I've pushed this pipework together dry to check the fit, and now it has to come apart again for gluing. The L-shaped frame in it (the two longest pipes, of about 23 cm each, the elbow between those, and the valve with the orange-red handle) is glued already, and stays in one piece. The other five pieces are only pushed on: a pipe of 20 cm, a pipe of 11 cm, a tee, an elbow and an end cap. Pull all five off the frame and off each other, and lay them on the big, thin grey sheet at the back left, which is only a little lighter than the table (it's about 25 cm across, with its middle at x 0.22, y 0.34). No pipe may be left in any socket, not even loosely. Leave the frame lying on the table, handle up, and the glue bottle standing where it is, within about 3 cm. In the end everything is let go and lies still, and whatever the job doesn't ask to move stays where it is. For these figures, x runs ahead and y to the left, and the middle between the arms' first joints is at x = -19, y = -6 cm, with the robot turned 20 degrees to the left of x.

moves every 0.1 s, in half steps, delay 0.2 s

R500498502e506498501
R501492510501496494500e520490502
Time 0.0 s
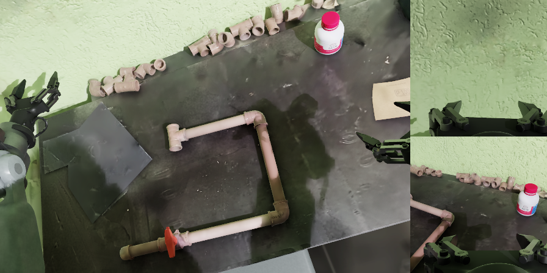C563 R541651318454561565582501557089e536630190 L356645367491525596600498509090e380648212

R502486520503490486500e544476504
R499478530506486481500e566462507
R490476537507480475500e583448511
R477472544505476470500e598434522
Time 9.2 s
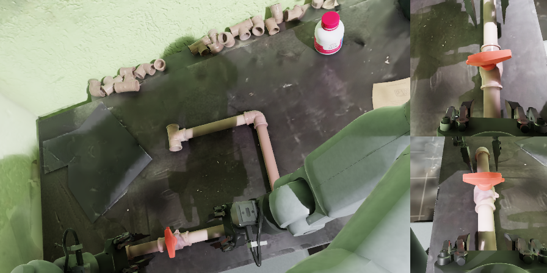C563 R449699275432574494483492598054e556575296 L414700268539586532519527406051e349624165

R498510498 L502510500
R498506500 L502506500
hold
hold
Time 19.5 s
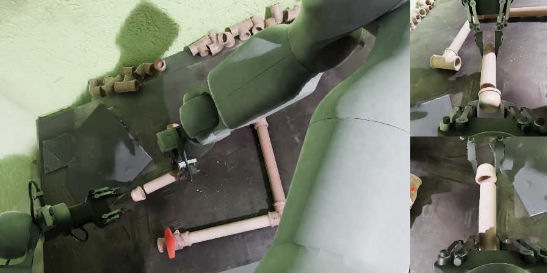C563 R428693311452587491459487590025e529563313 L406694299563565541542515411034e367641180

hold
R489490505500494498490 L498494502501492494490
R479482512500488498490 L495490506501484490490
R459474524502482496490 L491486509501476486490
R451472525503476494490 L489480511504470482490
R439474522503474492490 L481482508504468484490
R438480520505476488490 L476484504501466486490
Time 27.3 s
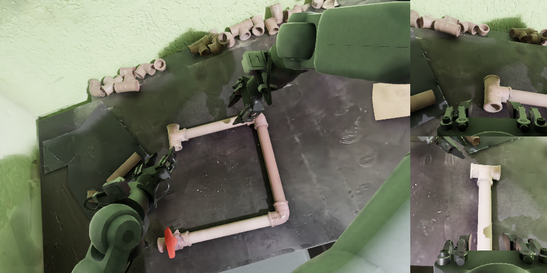C563 R468688347443582498483490598049e558570294 L424690327502563578596476516055e389647187

R510500501 L503500508499502506500
R510502501498502500500 L510500505
R510502501496502502500 L509500507e469500525
R508500503 L504502504e457498530
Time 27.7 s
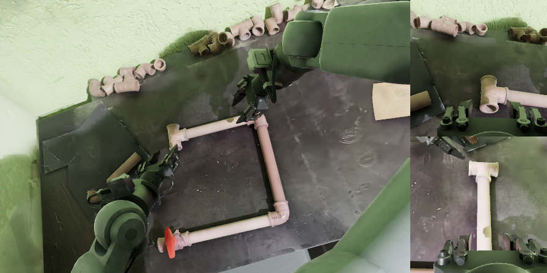C563 R470688347443582498484491598049e559570294 L425691328502563577596477516055e384647191

R504500500 L497500506
hold
hold
hold
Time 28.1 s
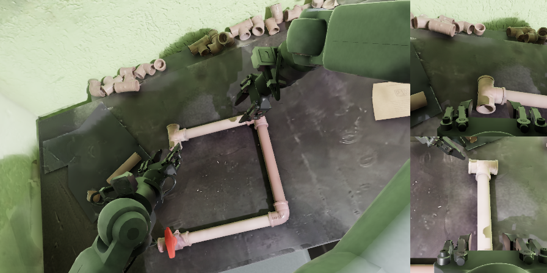C563 R471688347443582498485492599049e559571294 L426691329502563577596478516055e380647195

hold
R494512499 L497510506
R492524499 L499520510
R488538497 L501530514e471498531
R488538495 L501530514e466496535
R490536495 L497526514
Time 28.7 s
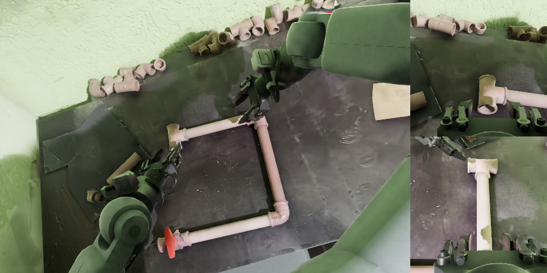C563 R470693348442582498485492599049e557572295 L426695331502563577596477517055e378647197

R494522497 L501516506
R494518497 L502514504
R494518499 L503512506e480496522
R494518497 L503512506e475494524
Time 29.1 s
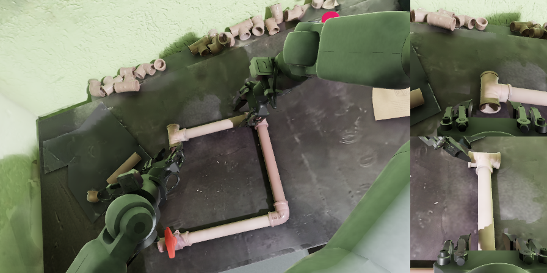C563 R469696347442582498485492599049e555575297 L425698332501563577596478516055e375647201

R494516497 L497510506
R496514500 L500510504
R496512500 L500510502
R496512500 L502508504
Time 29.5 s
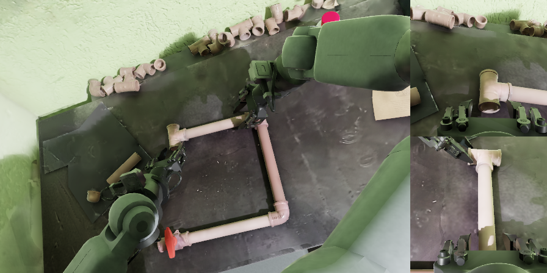C563 R468699347442582498485492599049e554576298 L425701334501563577596478516055e372646204

R496512498 L502508504e488496515
R496510498 L502504504e486496515
R498506498
hold
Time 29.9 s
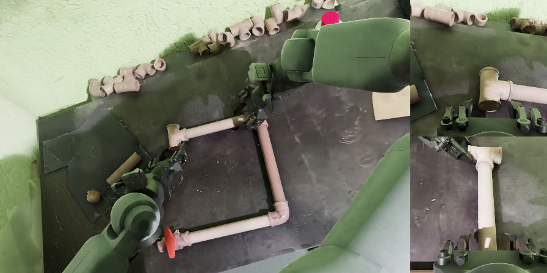C563 R468701347442582498485492599049e553577298 L426702334502563577596478516055e372646205

hold
hold
R498502500500500500460 L500500500500500500460
R500500500500500500460 L500500500500500500460
R500500500500500500461 L500500500500500500460
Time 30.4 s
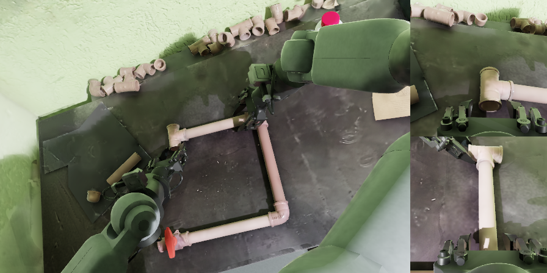C563 R467701347443582498485492599038e553577298 L426702334502563577596478516045e371646205

R500500500500500500476 L500502500500500500469
R500500500500500500476 L500502500500500500469
R500500500500500500476 L500500500500500500469e489496509
L490500497e481494506
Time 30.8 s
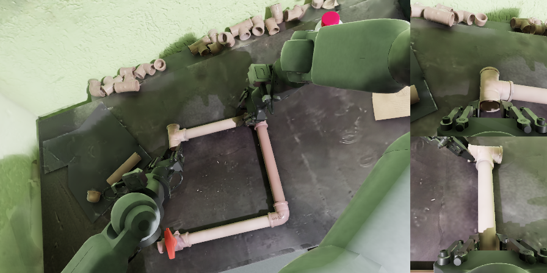C563 R467701347442582498485492599025e553577298 L426702334502563577596478516033e370646206

L482500496
L470500495
L460502496
R504500502 L460498496
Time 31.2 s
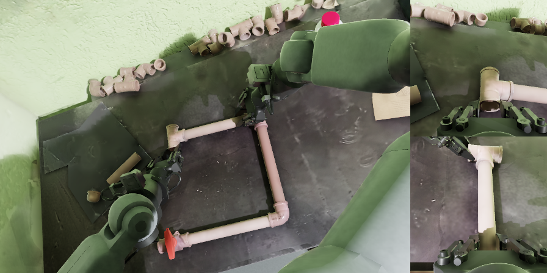C563 R467701347442582498485492599025e553577298 L424702333503563577596477515033e367645206

L473494493
L486482495
L496472500
L502470502
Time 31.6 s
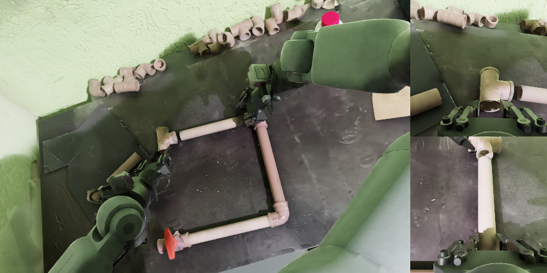C563 R467701347442582498485492599025e553577298 L417701332501564577596478516033e364643204

L500476500
L500480500
L502484500
L500486500
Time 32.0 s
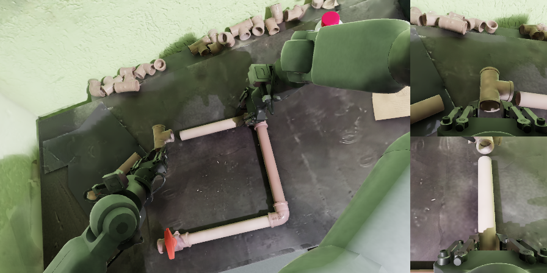C563 R467701347442582498485492599025e553577298 L417697333501563577596478516033e363643203

L500486500
L500486500
L500486500
L500490500
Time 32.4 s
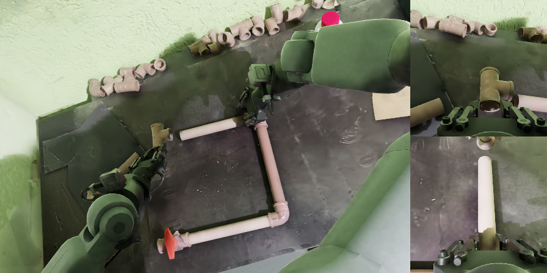C563 R467701347442582498485492599025e553577298 L417694333502563577596478516033e362643203

L500494500
Le491496507
hold
L504496502
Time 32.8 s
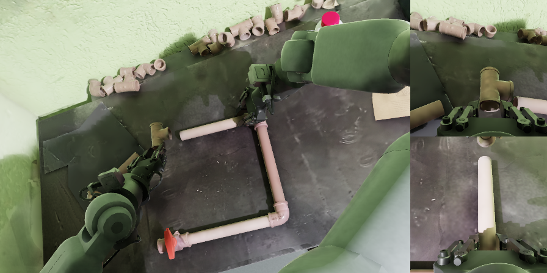C563 R467701347442582498485492599025e553577298 L416694332501564577596478517033e362643203

L504496500
L504496500
hold
hold
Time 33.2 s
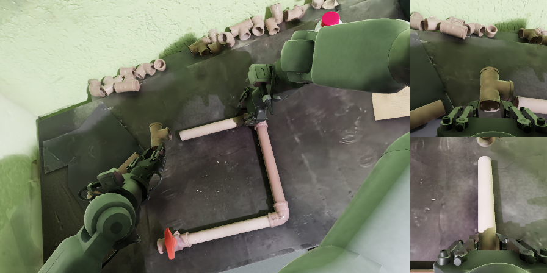C563 R467701347442582498485492599025e553577298 L417694332501563577596478516033e361642204

hold
hold
R500500500500500500529 L488498497498496500490
R500500500500500500529 L477496492496490500490
R500500500500500500525 L461492488494484497490
